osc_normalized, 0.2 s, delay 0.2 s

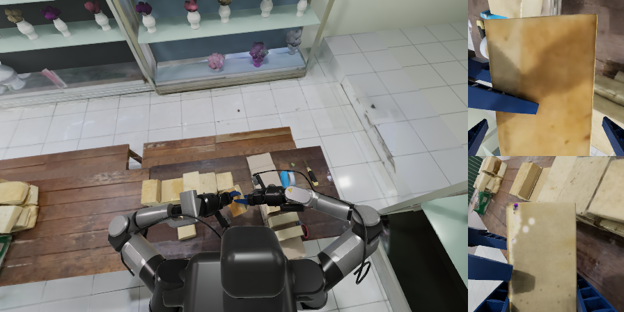R 332 -12 274, 10 87 -48, 51 -46 -73, 48. L 334 27 294, 31 -55 -78, -17 77 -61, 101. Camera 74 8 1259, 45 0 -89, -2 -100 -1

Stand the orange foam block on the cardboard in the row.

[0.000, 0.000, 0.000, 0.000, 0.000, 0.000, 0.93, -0.009, 0.017, 0.018, 0.000, 0.000, 0.000, -1.00]
